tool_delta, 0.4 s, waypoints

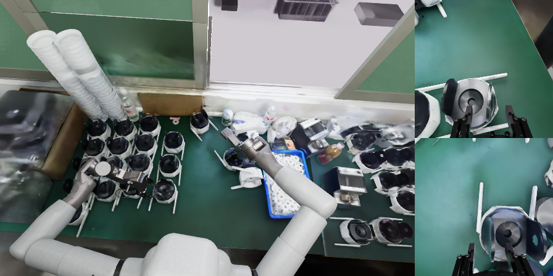R 155 1036 447, -19 95 25, 79 0 62, 46. L -244 1024 262, 71 67 -21, -27 -2 -96, 51. Camera 1172, 2 88 48, 100 -2 0

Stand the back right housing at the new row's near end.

R497501524500499499454 L506467389532508476506
